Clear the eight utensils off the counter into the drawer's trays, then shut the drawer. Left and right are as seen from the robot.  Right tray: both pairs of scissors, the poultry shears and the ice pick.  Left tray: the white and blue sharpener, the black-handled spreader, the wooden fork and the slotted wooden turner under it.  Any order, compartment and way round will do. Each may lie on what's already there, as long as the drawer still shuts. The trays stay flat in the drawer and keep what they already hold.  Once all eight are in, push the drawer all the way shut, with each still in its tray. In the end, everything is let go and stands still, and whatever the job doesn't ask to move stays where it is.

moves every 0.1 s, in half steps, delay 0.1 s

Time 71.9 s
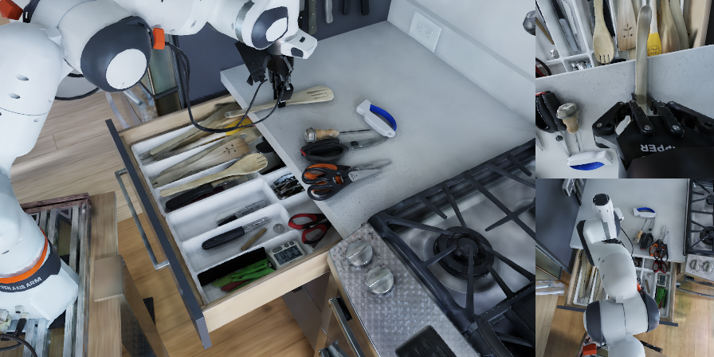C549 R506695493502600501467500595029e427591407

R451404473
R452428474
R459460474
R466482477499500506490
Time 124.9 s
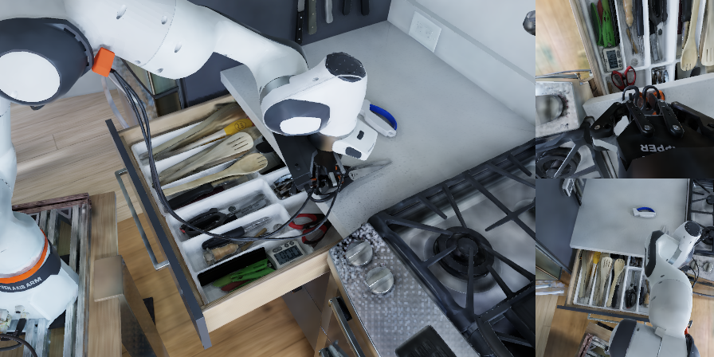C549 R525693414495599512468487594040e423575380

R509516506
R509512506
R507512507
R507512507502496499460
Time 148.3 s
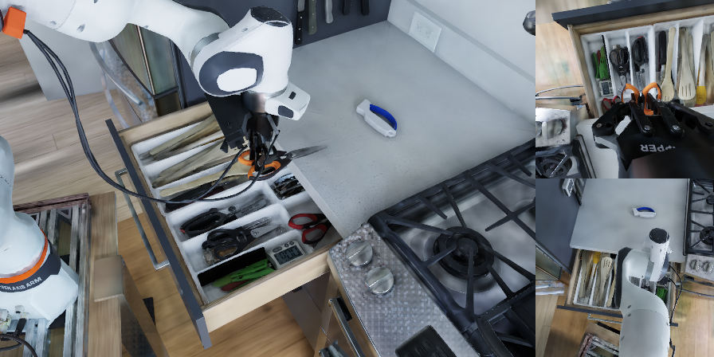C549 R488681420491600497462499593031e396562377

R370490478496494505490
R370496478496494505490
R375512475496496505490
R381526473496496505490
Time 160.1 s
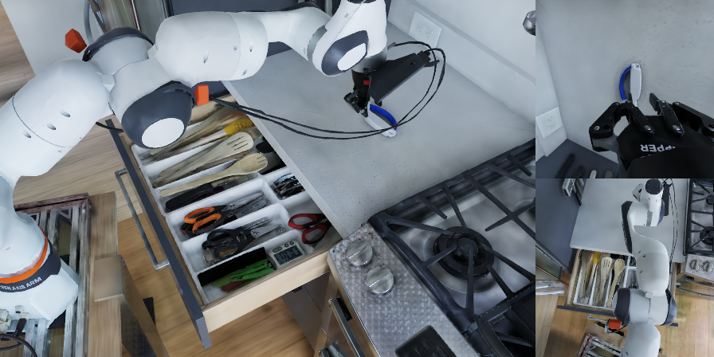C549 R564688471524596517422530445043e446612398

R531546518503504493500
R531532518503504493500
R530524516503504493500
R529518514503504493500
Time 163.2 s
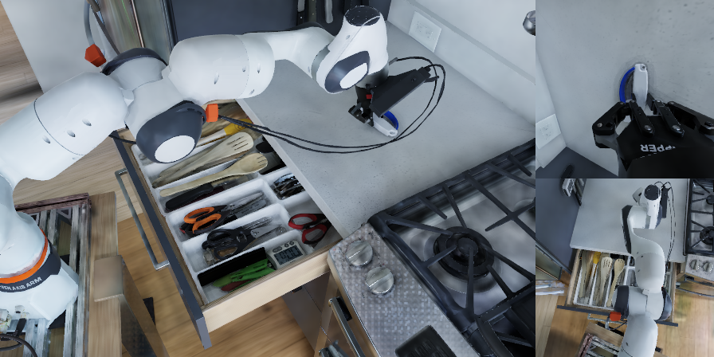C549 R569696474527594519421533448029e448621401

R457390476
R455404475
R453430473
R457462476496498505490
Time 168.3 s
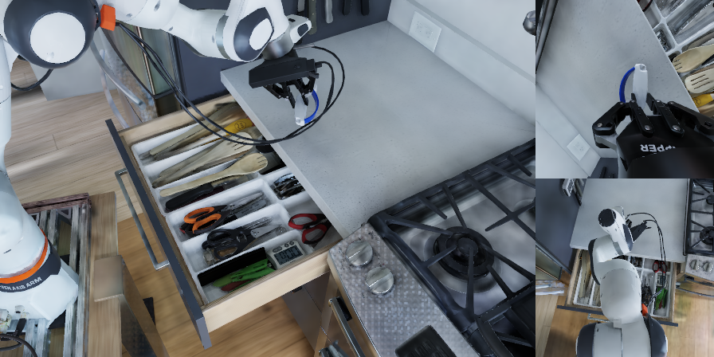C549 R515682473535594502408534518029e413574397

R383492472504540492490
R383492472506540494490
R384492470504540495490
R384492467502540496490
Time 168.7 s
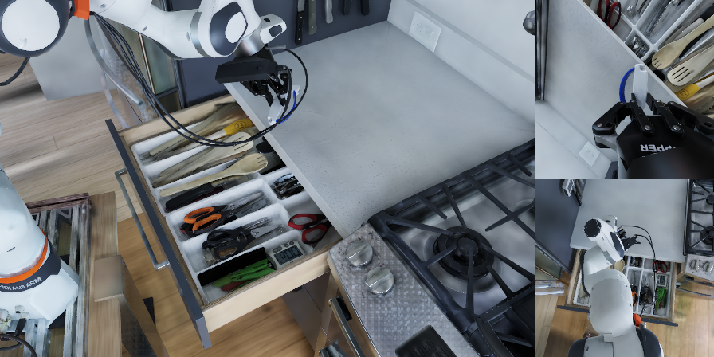C549 R501682473536593498414534538029e406570395

R384490467501540494490
R385490468501540494490
R386492470503540493490
R386492470503540493490
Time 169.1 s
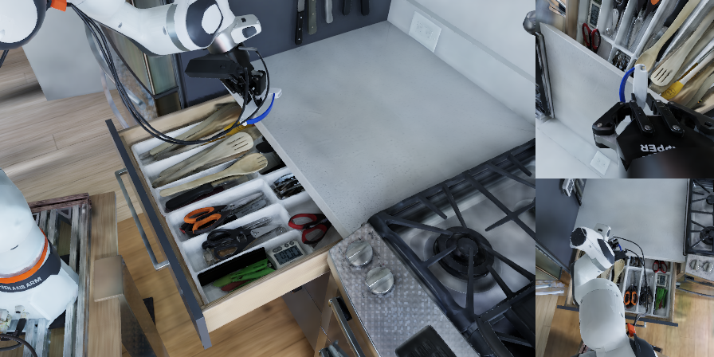C549 R486682472535593492424533555029e399567393

R389492471503540493490
R391492470503538493490
R391492470503538493490
R392494468503540493490
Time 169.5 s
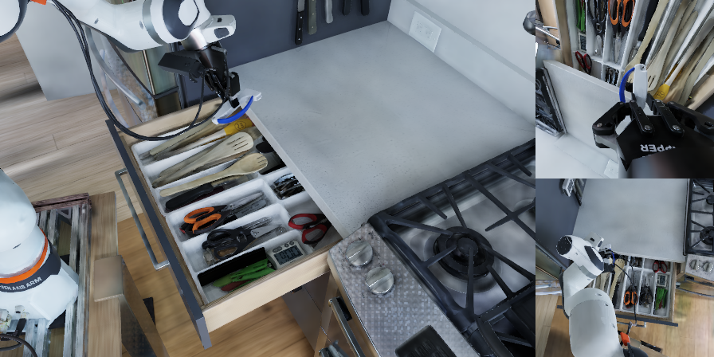C549 R471681472533593487437532570029e394565391

R392498468503542493490
R394510467504542495490
R395520465504540495490
R404538461502528496490
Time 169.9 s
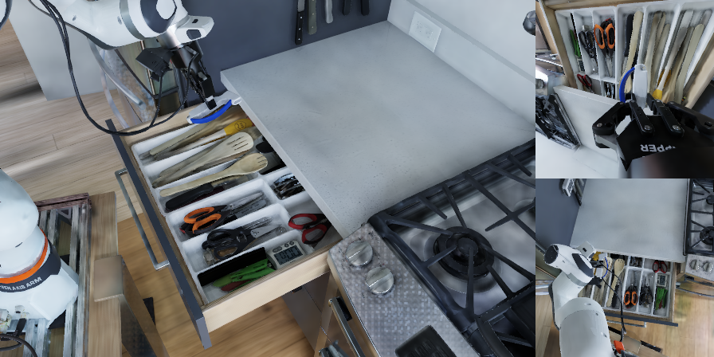C549 R457683471531593482453532583029e390563390

R411548456502516496490
R421562454501508497490
R431568455
R442574457
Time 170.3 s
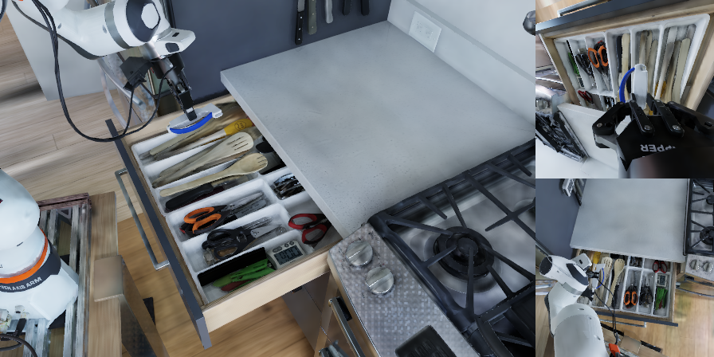C549 R446691467529593479460532586029e389563390

R449578460503498493490
R451584463503498493490
R451588466
R457590471
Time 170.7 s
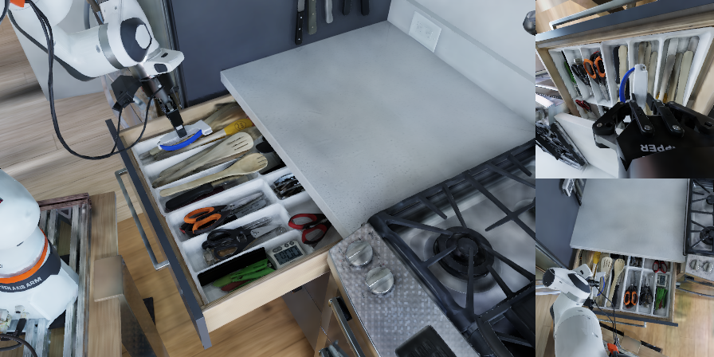C549 R440701463530593479461532586029e389564392

R463588477
R474566483
R481560489
R486554493
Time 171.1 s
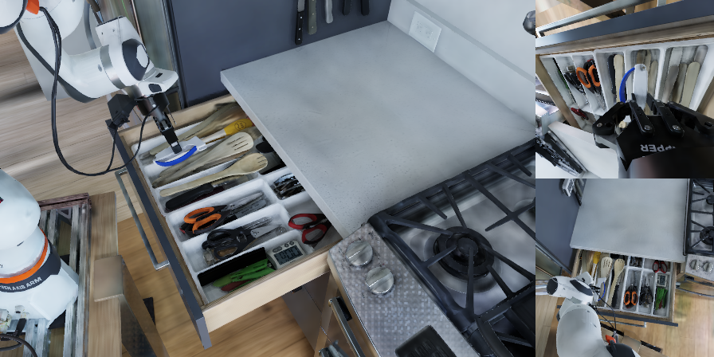C549 R436712461530593478462533586029e392566396

R488552493
R491540494
R492538496
R493532497
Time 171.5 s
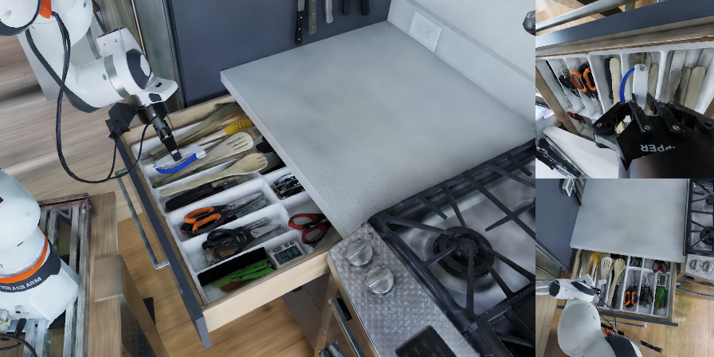C549 R436718460530593478462533586029e395568399

R494530499
R496530501
R494528502
R494528502
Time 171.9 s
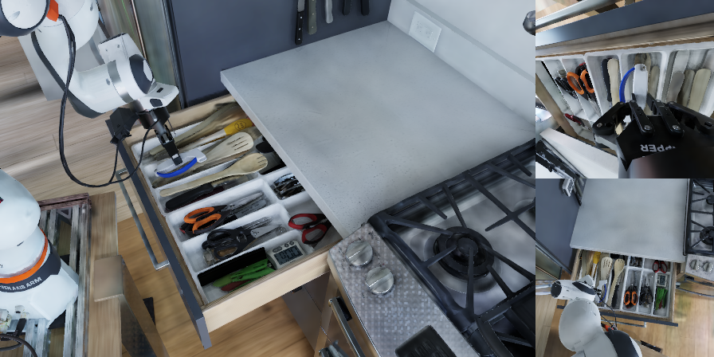C549 R436721460531593478462533586029e396569402

R492528503
R491522501
R491516501
R491512501
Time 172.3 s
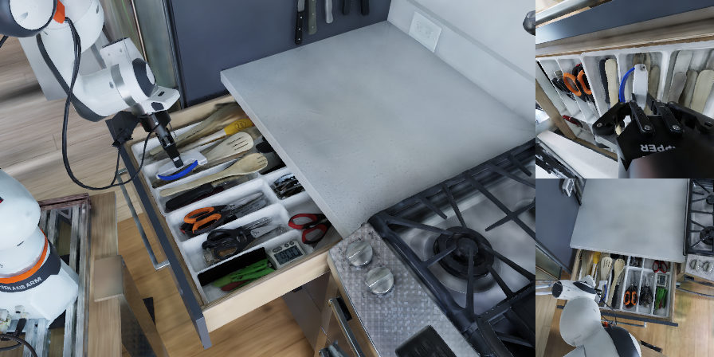C549 R436723460530593478462533586029e398571403

R491508501
R491506501
R492506498
R492506496
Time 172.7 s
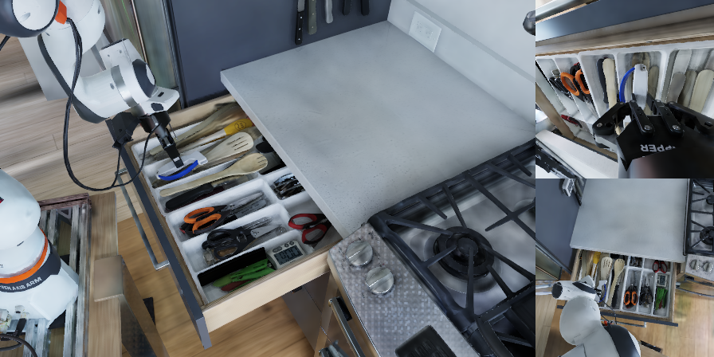C549 R436724461532593480461532586029e398571404

R494504492
R496500491
R498498494
R499496496
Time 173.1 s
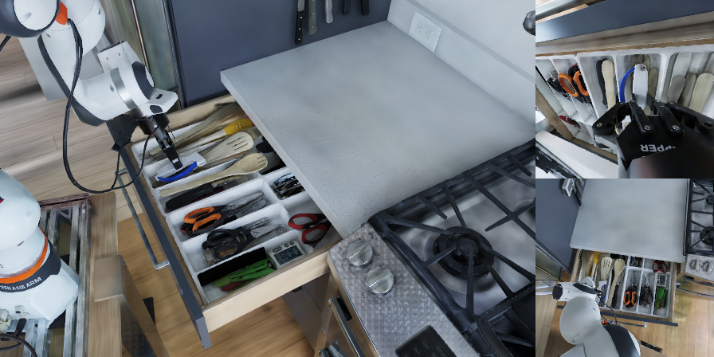C549 R435725460531593480460532586029e398571404

R500494500
R500494500
R500494500
R500494500
R500494500
R500494500
R499496498
hold
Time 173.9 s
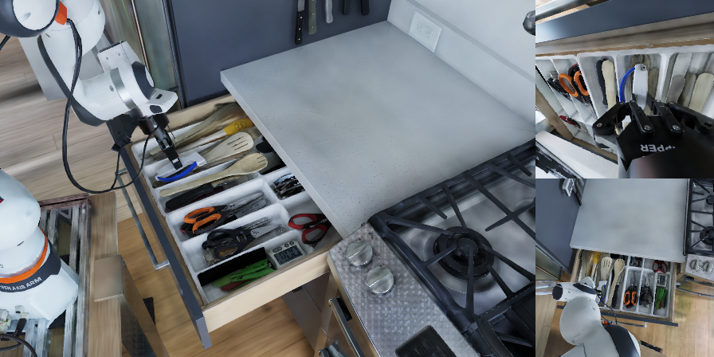C549 R435724460532593480460532586029e398571404

hold
hold
hold
hold
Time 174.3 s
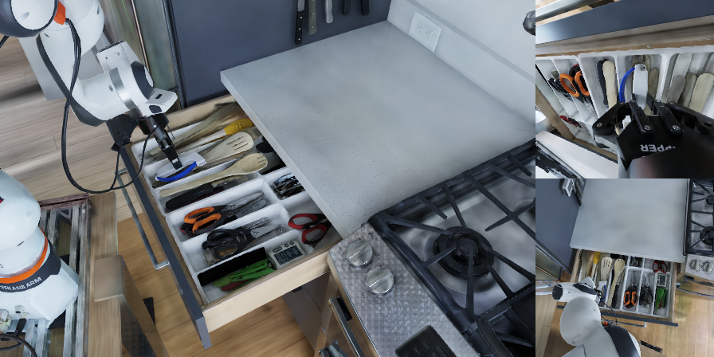C549 R435724460532593480460532586029e398571403

hold
R500500500498500501514
R500500500498500501509
R500500500498500501509
hold
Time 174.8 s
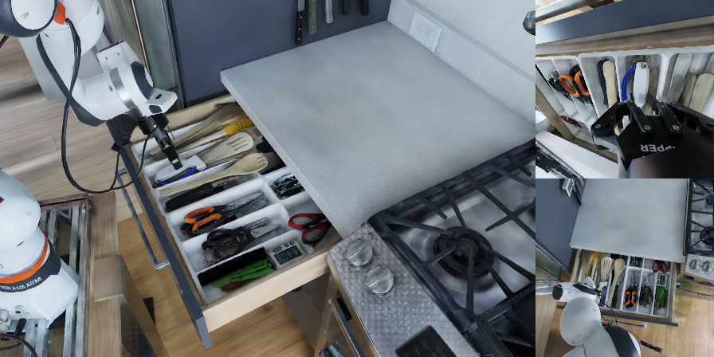C549 R435724460532593480460532586039e398571403

hold
hold
hold
hold
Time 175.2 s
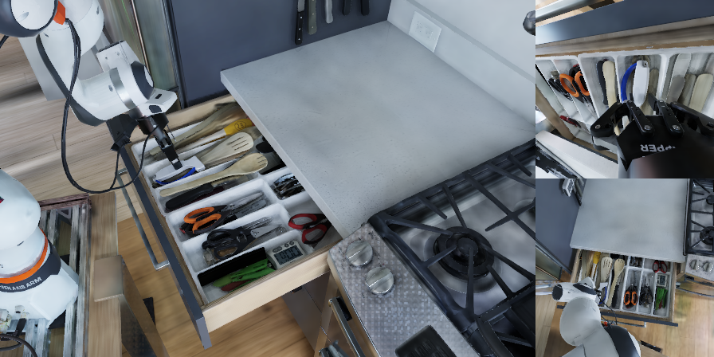C549 R435724460531593480461532586038e397571403

hold
hold
hold
R497480507
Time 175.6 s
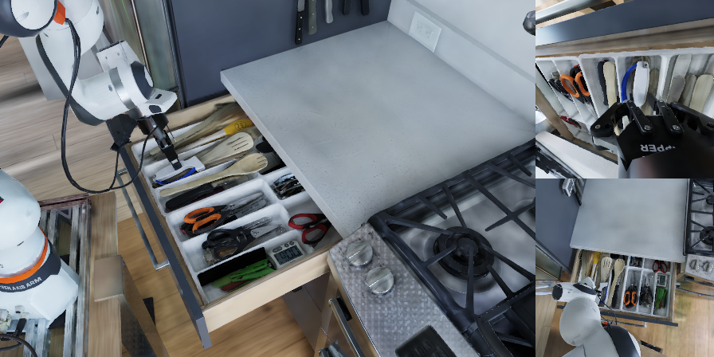C549 R434724459531593479460532586038e397570403

R491460511
R479426504504498502463
R471400496505498504463
R453404473511498512466
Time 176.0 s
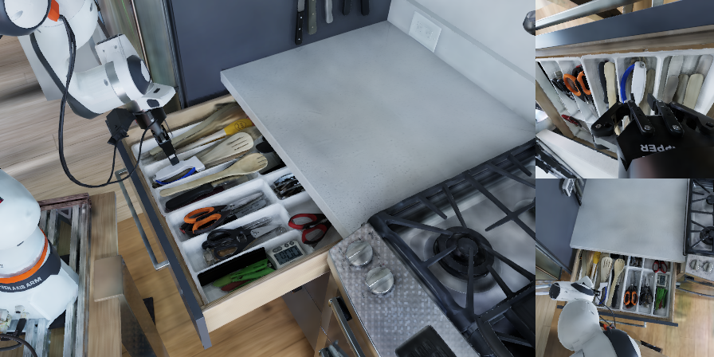C549 R432718462529594480460531586025e394568399

R440418453515498519475
R430438438517496522484
R423452436520496523493
R423458438523496523500
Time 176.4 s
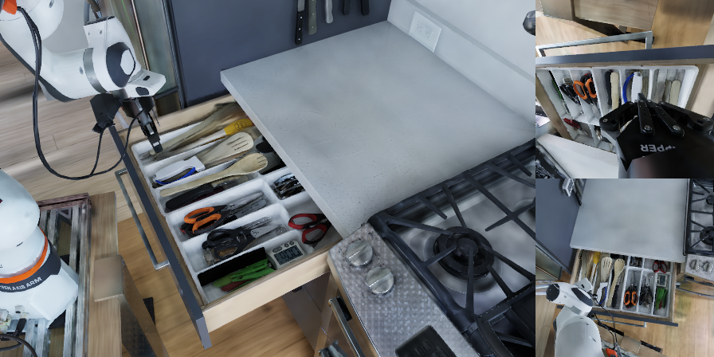C549 R422707456518597485456522587000e384562386

R422460444523496523500
R421462447524496522500
R421464450524496522500
R421474450522498514500
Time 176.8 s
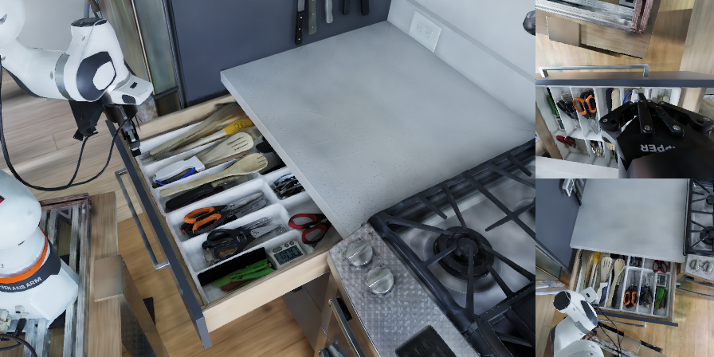C549 R410703449503600493453508588000e375559372

R421484450517498508500
R421500450513500501500
R420512452509500499500
R440538463508502497500
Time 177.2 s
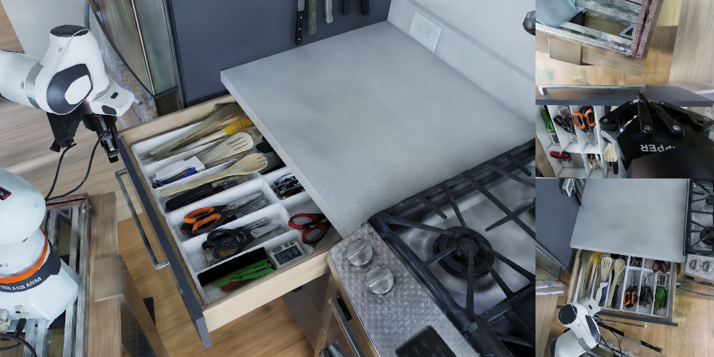C549 R398702441498600497451502587000e370559361

R455560475508504497500
R478574488507506496500
R489578498505506497500
R499574506502506499500
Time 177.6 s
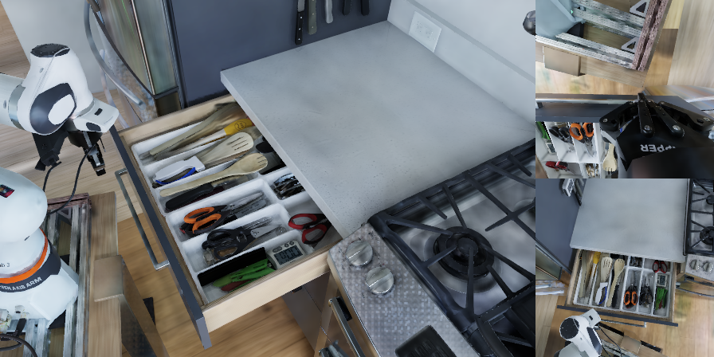C549 R392710437500600499450501586000e369560362

R504556509503506501500
R504552509501506502500
R505544511503506501500
R504538514
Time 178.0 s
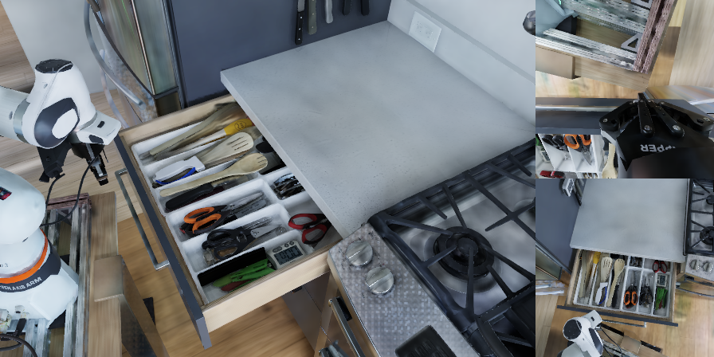C549 R392717436500600499451501587000e373559373

R503534515
R503532515
R504530517
R502528518
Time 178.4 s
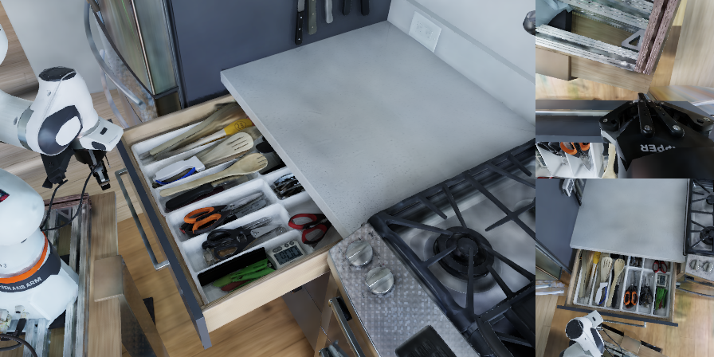C549 R392721436500600499450501587000e375560379

R502528518
R501522519
R501518519
R499512520
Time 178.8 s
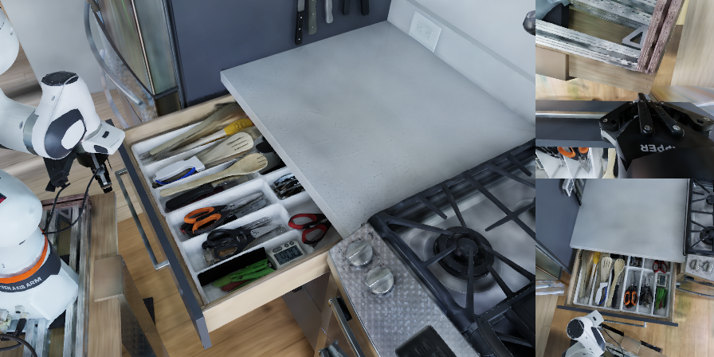C549 R393723436500600499450501587000e378560383

R499508520
R498506518
R498506518
R499506513
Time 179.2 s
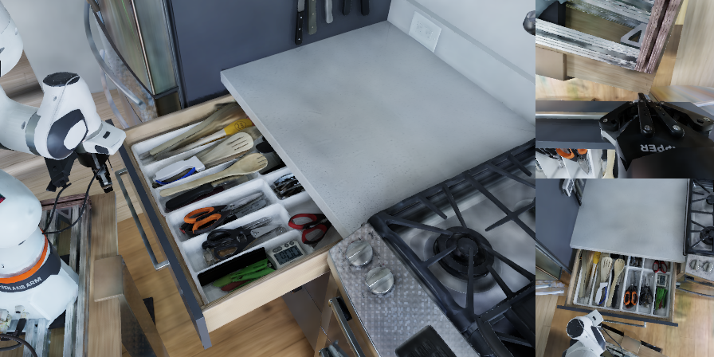C549 R393724437500600500451500587000e379561384

R498506508
R501504504
hold
hold
